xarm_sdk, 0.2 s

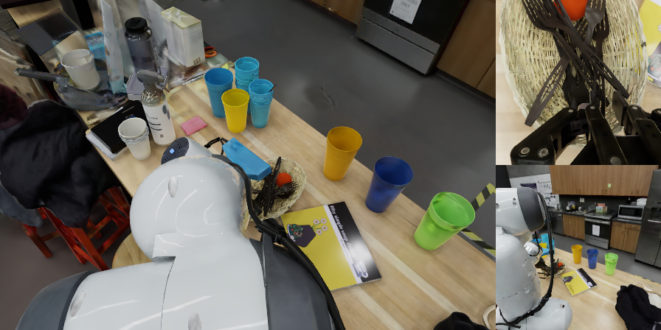R 334 296 54, 46 -17 -87, -9 -99 14, 23. Camera -2 -39 821, 43 46 -78, 73 -68 0
arm.set_servo_cartesian([334.5, 295.9, 53.7, 170.6, -27.8, -0.9])
arm.set_gripper_position(224)

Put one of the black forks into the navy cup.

arm.set_servo_cartesian([334.4, 297.8, 51.8, 171.2, -27.8, -1.1])
arm.set_gripper_position(0)
